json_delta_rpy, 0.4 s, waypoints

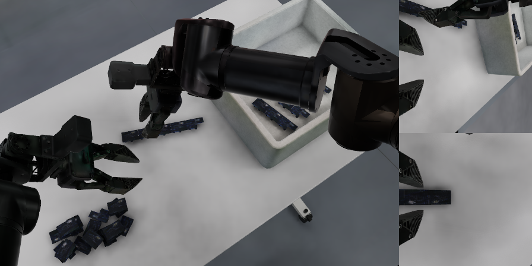R 600 -66 40, 15 39 -91, 93 -36 0, 37. L 489 8 89, -26 -69 -68, -94 35 0, 40. Camera 172 55 834, 38 -25 -89, -55 -84 0

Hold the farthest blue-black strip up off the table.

{"right": {"position": {"x": -2.8, "y": -0.9, "z": -26.2}, "rotation": {"roll": -0.1, "pitch": 0.2, "yaw": 0.0}, "grip": 0.00}, "left": {"position": {"x": 0.1, "y": 0.1, "z": 0.0}, "grip": 0.44}}
